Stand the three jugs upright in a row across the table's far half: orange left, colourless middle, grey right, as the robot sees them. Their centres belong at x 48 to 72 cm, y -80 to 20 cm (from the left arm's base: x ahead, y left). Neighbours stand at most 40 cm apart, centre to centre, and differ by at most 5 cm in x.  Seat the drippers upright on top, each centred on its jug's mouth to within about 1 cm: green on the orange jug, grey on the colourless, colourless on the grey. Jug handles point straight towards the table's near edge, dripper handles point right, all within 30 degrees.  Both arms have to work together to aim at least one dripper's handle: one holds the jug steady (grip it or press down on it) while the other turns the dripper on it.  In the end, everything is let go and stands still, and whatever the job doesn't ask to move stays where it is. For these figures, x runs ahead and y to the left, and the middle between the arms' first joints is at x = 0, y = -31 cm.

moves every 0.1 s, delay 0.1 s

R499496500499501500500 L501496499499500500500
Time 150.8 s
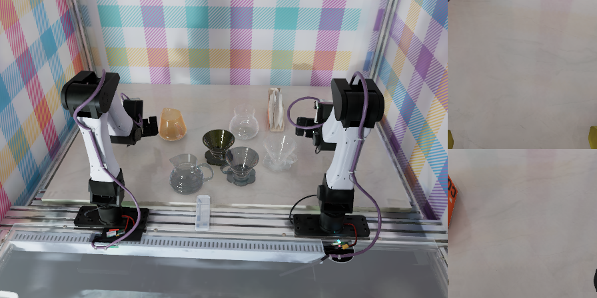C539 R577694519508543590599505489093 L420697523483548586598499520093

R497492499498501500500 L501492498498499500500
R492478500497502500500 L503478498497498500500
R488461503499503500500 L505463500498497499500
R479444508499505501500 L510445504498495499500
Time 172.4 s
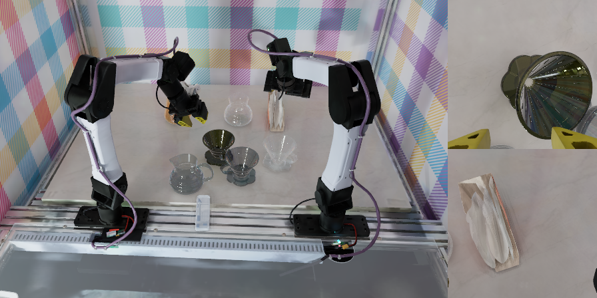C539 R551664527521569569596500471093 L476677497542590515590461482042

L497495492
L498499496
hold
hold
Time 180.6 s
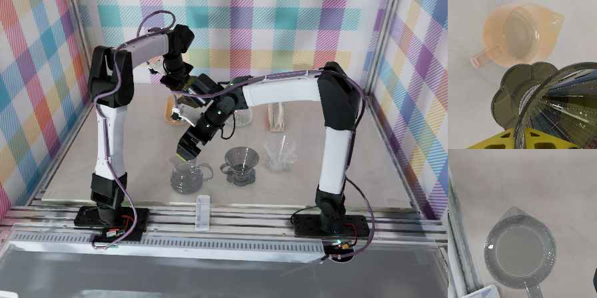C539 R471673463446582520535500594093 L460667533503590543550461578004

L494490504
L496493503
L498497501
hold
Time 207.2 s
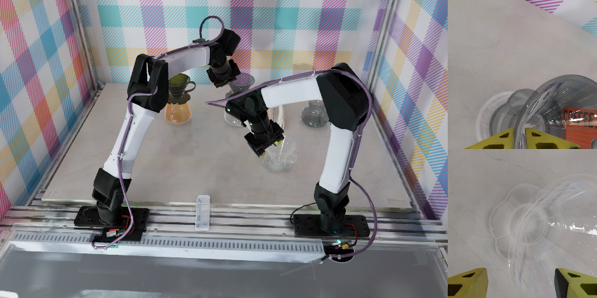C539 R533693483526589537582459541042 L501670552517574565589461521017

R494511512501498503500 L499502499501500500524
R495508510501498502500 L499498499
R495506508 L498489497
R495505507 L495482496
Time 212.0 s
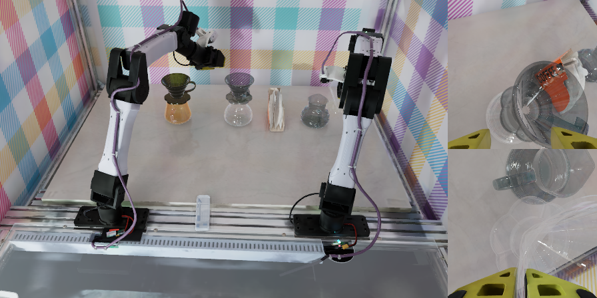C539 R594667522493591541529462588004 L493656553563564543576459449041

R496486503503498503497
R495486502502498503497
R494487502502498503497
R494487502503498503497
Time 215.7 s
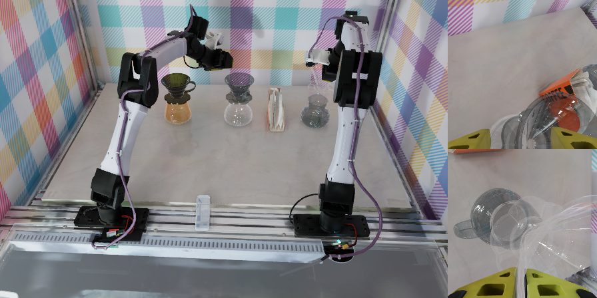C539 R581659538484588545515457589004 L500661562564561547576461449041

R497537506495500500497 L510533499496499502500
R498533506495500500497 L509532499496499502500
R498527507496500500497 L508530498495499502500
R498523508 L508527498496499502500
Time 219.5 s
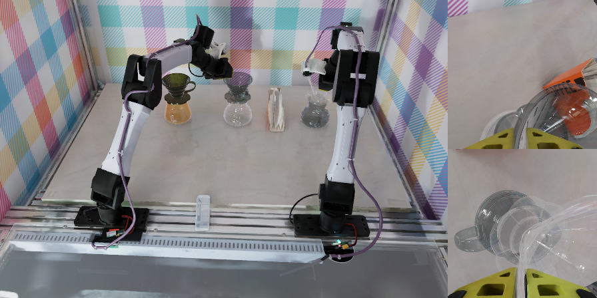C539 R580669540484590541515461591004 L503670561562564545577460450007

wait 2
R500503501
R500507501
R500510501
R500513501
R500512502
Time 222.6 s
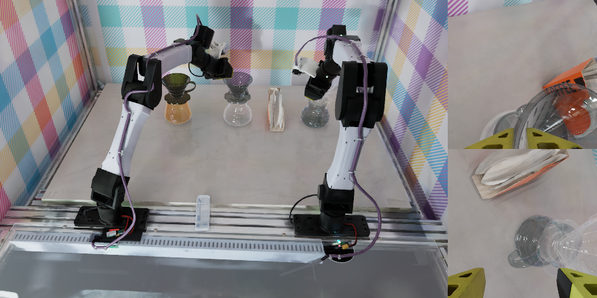C539 R564661520477580555544458579049 L503670561562564545577460450007

R473488499512514515500
R473490502513517516500
R466498497513520518500
R464496500515522520500
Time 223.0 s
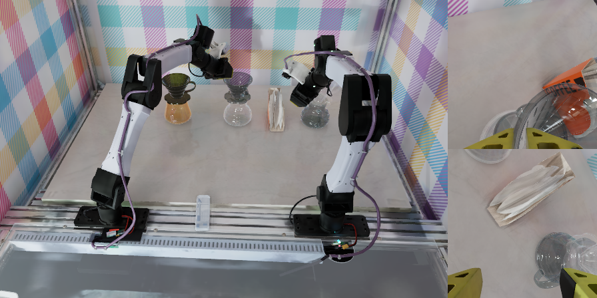C539 R553663514473573563558460571049 L503670561562564545577460450007

R466495507517524521500
R469495512518525521500
R470496516519526522500
R470497518520527523500
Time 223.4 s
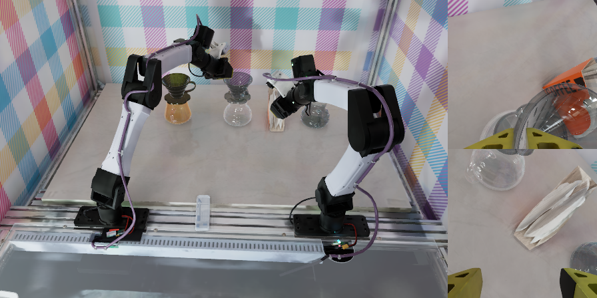C539 R539670511473564572574466558049 L503670561562564545577460450007

R472497521520527523500
R472499524520527524500
R483496524517522519500
R484498522516521519500
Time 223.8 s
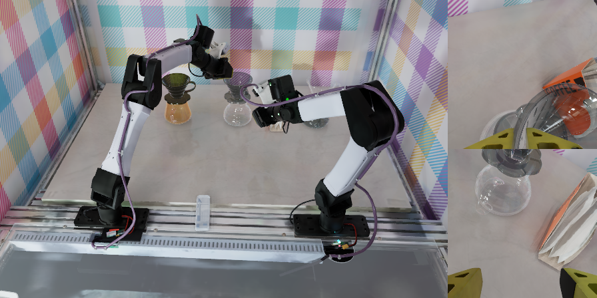C539 R529676512477553582587473542049 L503670561562564545577460450007

R482498523517521520500
R481500519515518518500
R481508518514518517500
R483505519514519517500
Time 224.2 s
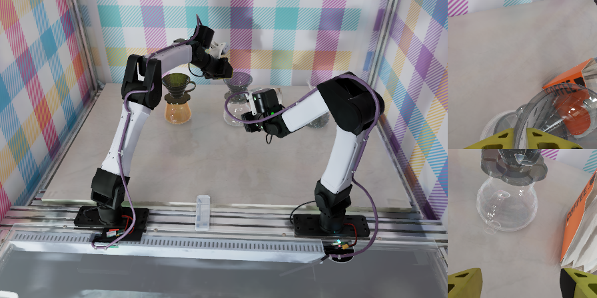C539 R522682516483543588594481527049 L503670561562564545577460450007

R482506519514518517500
R484503517513516516500
R487493519513514515500
R488487519513512514500
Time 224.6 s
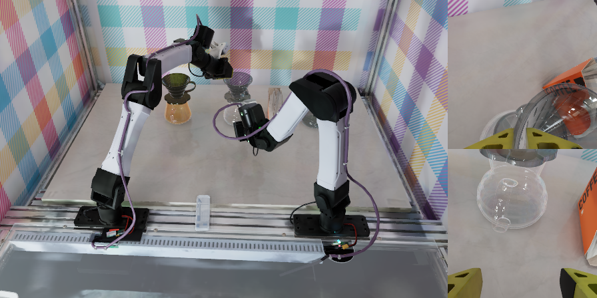C539 R516692518491538592598489514049 L503670561562564545577460450007

R489487517512510512500
R490491514510509510500
R493491511508507508500
R494492510507506507500
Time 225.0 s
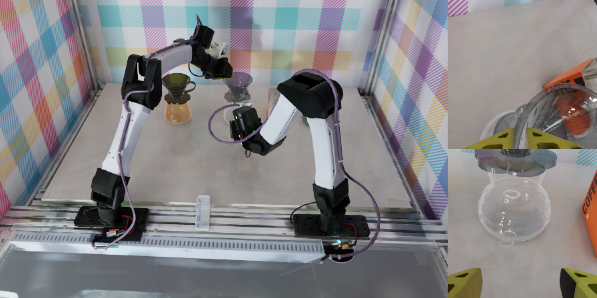C539 R514692520494532594599494508049 L503670561562564545577460450007

R494493510506506506500
R492496510505506506500
R491499509505505505500
R493498508505505505500
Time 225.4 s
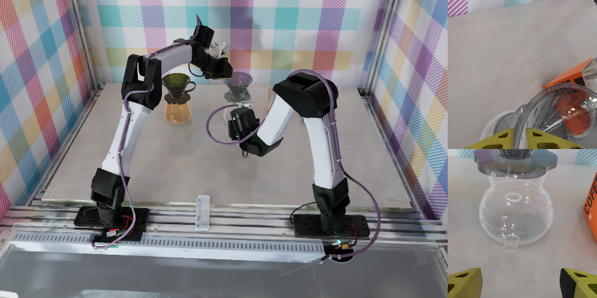C539 R512693522495530595600497506049 L503670561562564545577460450007

R495496507505505504500
R496493507505504504500
R496492507505504504500
R496493507504504503500
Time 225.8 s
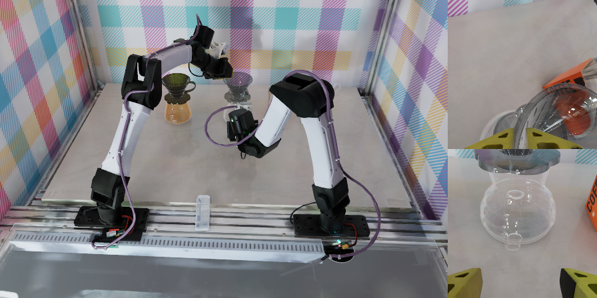C539 R512694522496530595600498505049 L503670561562564545577460450007

R497494506504504503500
R497495505503503503500
R500497502502502502500
R500498501
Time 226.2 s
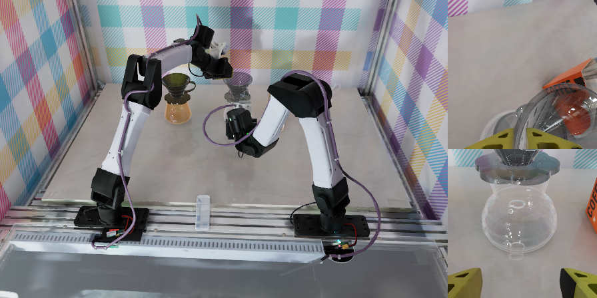C539 R511692523498527596600500502049 L503670561562564545577460450007

hold
hold
hold
hold
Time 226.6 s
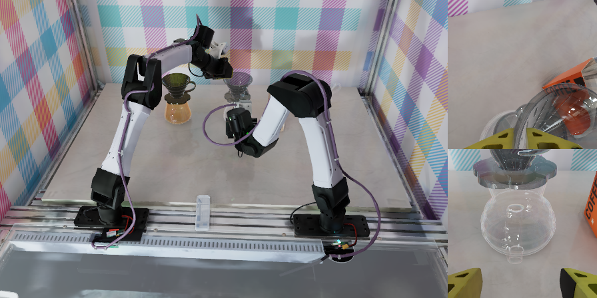C539 R511691523499526597600501501049 L503670561562564545577460450007

hold
R498505505
R496508510500501499500
R495514520
R497516527500503499500
R501513529
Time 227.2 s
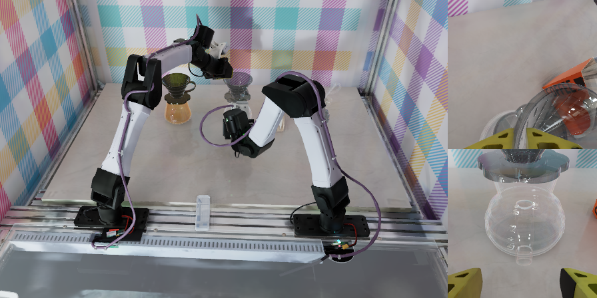C539 R508695526499526597600501501049 L503670561562564545577460450007

R505508528
R507504523
R505503518
R503504511
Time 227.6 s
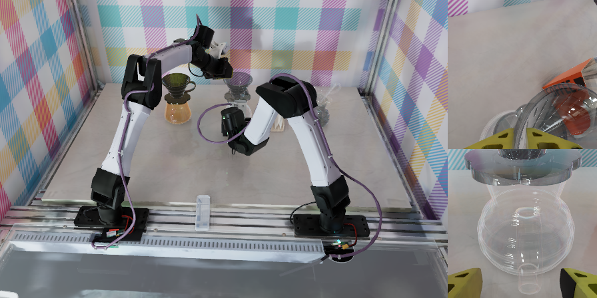C539 R508697535503525597600503497049 L503670561562564545577460450007

R502504506498498498500
R503503504498498498500
R503503504499498498500
R503504503498498498500
R503504504498498498500
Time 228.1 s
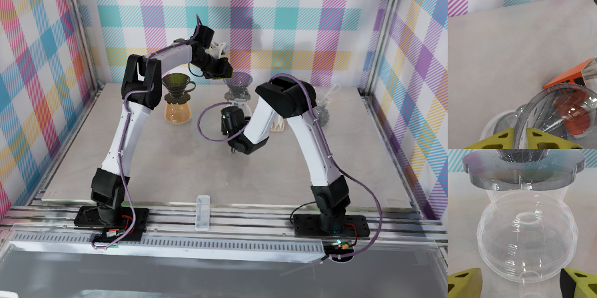C539 R508697536502525597600503497049 L503670561562564545577460450007

R503503503499498497500
R502503501499499497500
R500503500499499498460
R500502499499499499460
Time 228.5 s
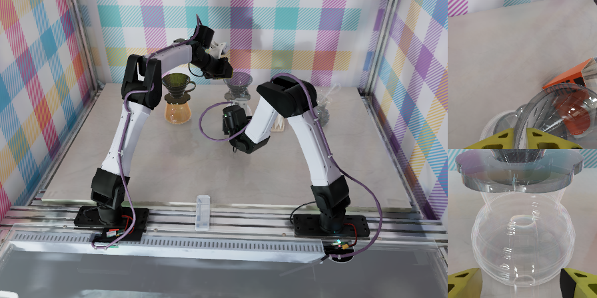C539 R509698537502525597600502498040 L503670561562564545577460450007

R500502499499500499471
R500502499499500499486
R500502499499500499486
R500502499499500499486
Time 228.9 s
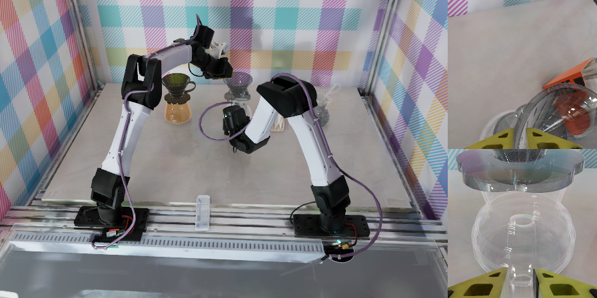C539 R509698537502525597600501498015 L503670561562564545577460450007

R500502499
R500502499
R501502499 L500500501
R501502500
R501502500 L500500500500497499494
R501502499 L500500500500495499494
L497500500500490499494
R500502499 L497500499499486499494
R500502499 L497499498500482500494
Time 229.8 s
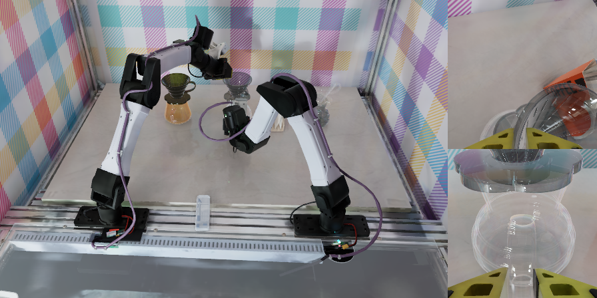C539 R509698537502525597600501498015 L502670561561564547579460453007

L498499497500480499494
L499500497500479499494
L500500497500479498494
R501502500 L500500498500479498494
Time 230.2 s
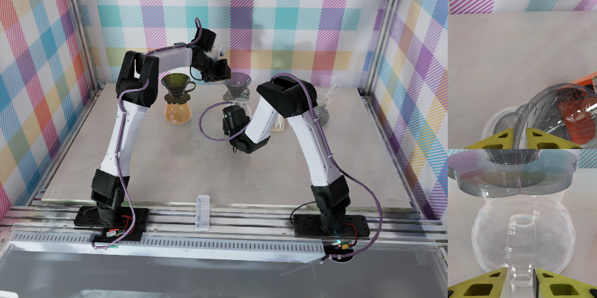C539 R509698537502525597600501498015 L500670559551565556586461467007

R501502500 L499500498500478498494
L498500498500478498494
L498500498501477498494
L497500497501477498494
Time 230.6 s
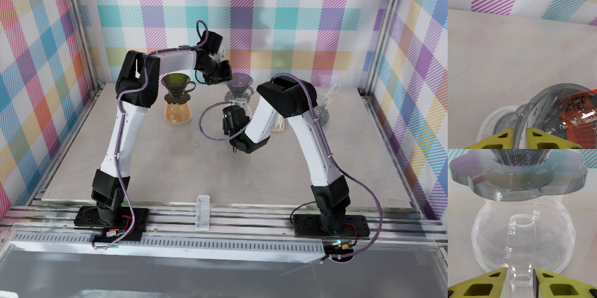C539 R509698537502525597600501498015 L501670556541565564590460482007

L496501497501477499494
L496501497500477499494
L495501496500477499494
L494502495500476498494
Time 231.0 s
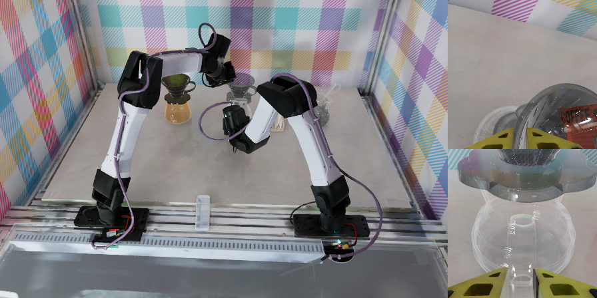C539 R509698537502525597600501498015 L501670554527564572592461500007

L494502495499476499494
L494501495499477499494
L495501495499478499494
L498501498500482499494
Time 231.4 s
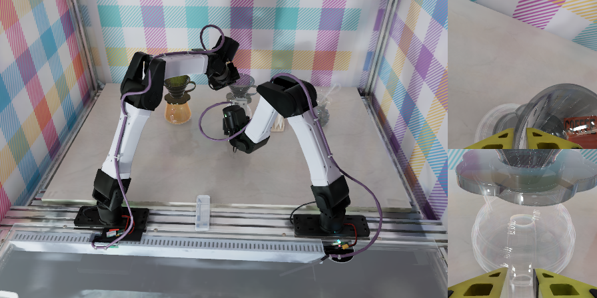C539 R509698537502525597600501498015 L500669551513565575591462517007

L501502501501485498494
L502502502501489498494
L503502503501492498494
L503502504501494498494
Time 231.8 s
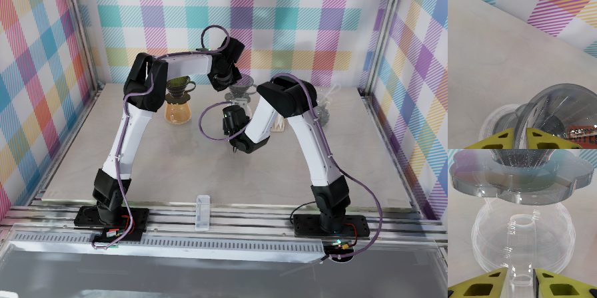C539 R509698537502525597600501498015 L499669551506565576589462525007

L504502504501495498494
L504502504501496498494
L504501503501497499494
L502501502
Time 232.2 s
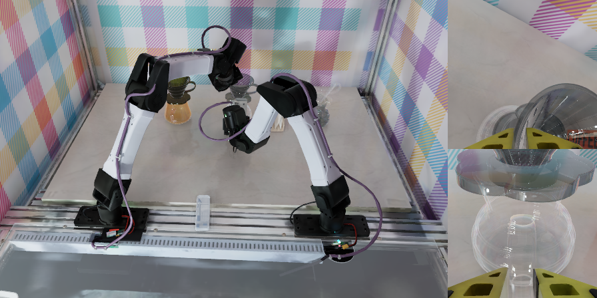C539 R509698537502525597600501498015 L500669551505564577588461527007

L501501502
hold
hold
hold
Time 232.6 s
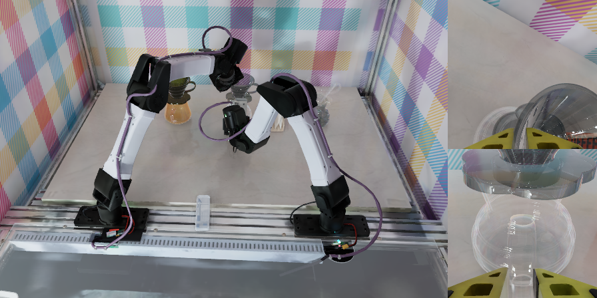C539 R509698537502525597600501498015 L500670551504564577587460529007

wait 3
R500501500500500500536 L500500500500500500535
R500501500500500500536 L500500500500500500535
R500499500501500501527 L500500500500500500524
R498493502504500503500
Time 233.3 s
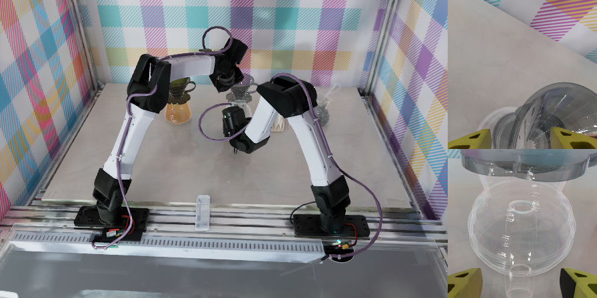C539 R509700536502529596600498499049 L500670552504564577587460529040

R498492502504500504500
R498491502504500504500
R498491502504500504500
R499492502504500503500
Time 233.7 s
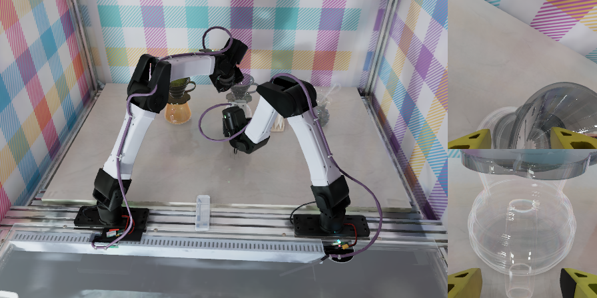C539 R509700536502528596600499499050 L500670552504564577587460529040

R499493496503500503500 L498494497
R500494490 L496489495
R500493481 L492477489499500500500
R499487476500501501500 L489468485
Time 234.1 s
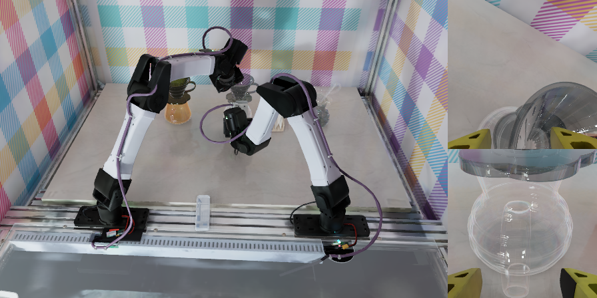C539 R510701535501527596600499499050 L500670551503564576587461529040

R496479479 L490464486
R495462486504502504500 L491450487
R499454490503503504500 L492438488503500497500
R502457493502503503500 L494439490503500496500
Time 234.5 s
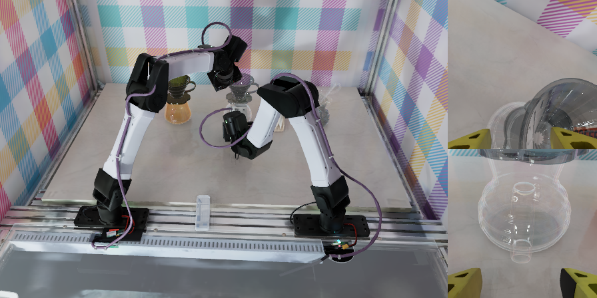C539 R509698529499528596600498501050 L498667549502567575588464530040

R502463493501503502500 L494446491503500497500
R502479494 L493465490
R501489494498503499500 L493479490
R501492495 L494487491
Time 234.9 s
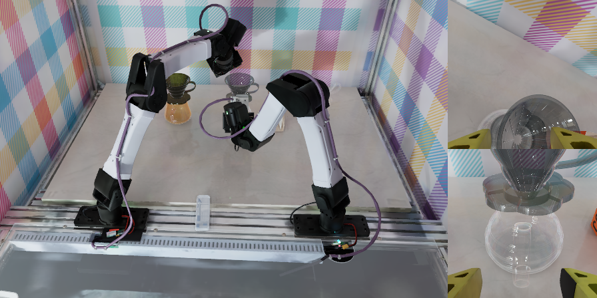C539 R509690528500526597600500500050 L498654549503564576587461529040

R501490496 L495486492
R500487497 L496485493
R500486497501502502500 L497484494
R499486498502502503500 L497484495
